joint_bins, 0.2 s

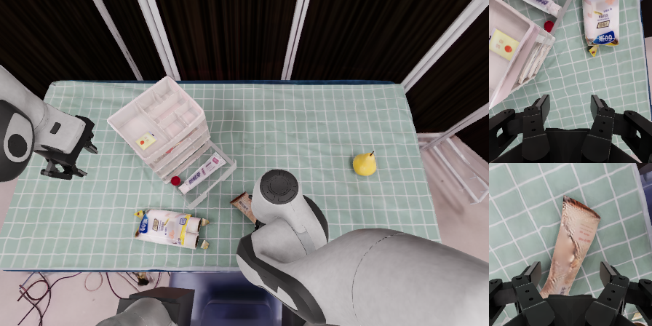R joints 66 -4 -37 -162 -7 159 98, 317 -61 89, 1 0 -100, -95 31 0, 72. L joints 4 -25 15 -146 7 122 68, 380 383 286, 0 0 -100, -98 17 0, 50. Camera 178 -7 869, 36 2 -93, 8 -100 1

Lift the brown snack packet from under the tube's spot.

124 135 129 121 134 140 147 215 128 128 128 128 128 128 128 149
